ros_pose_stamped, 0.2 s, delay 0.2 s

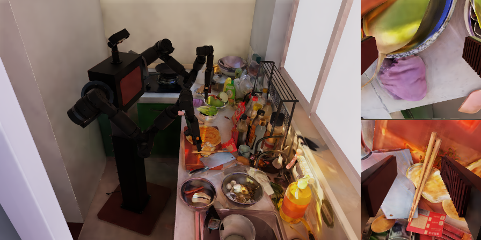R 472 -125 116, 15 14 -98, -65 76 1, 49. L 371 468 106, 0 1 -100, 1 -100 -1, 86. Camera 781 -1239 1084, -28 77 -56, 94 35 0
right_pose: {position: {x: 0.4722, y: -0.1249, z: 0.1159}, orientation: {x: -0.346, y: 0.932, z: 0.041, w: 0.095}}
right_gripper: {position: 0.0492}
left_pose: {position: {x: 0.3708, y: 0.4682, z: 0.1058}, orientation: {x: -1.000, y: -0.004, z: 0.000, w: 0.007}}
left_gripper: {position: 0.0856}

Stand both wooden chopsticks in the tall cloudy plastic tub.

right_pose: {position: {x: 0.4610, y: -0.1138, z: 0.0949}, orientation: {x: -0.276, y: 0.959, z: 0.020, w: 0.058}}
right_gripper: {position: 0.0272}
left_pose: {position: {x: 0.3708, y: 0.4682, z: 0.1058}, orientation: {x: -1.000, y: -0.004, z: 0.000, w: 0.008}}
